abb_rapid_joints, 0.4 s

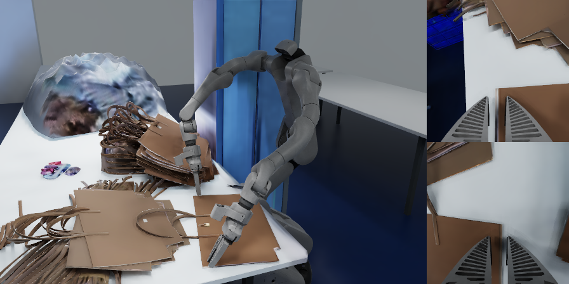R joints 20 23 166 -48 -132 -48 3, 498 58 27, -4 38 -92, -22 -90 -37, 29. L joints 43 47 19 -47 -11 29 -32, 621 592 22, 56 7 -83, -23 -94 -24, 30. Camera 1016 1682 920, -32 -88 -34, -94 35 0
T_ROB_R: MoveAbsJ [20.3,23.2,165.5,-48.1,-131.7,-47.7,3.2], vmax, fine, tool0;
T_ROB_R: g_MoveTo 28.9;
T_ROB_L: MoveAbsJ [42.8,46.6,19.1,-47.1,-10.9,29.3,-31.5], vmax, fine, tool0;
T_ROB_L: g_MoveTo 30.5;

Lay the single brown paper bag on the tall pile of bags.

T_ROB_R: MoveAbsJ [18.6,24.5,161.8,-46.7,-128.5,-48.8,3.8], vmax, fine, tool0;
T_ROB_R: g_MoveTo 30.1;
T_ROB_L: MoveAbsJ [43.1,46.7,19.0,-47.7,-10.9,29.3,-31.5], vmax, fine, tool0;
T_ROB_L: g_MoveTo 30.3;
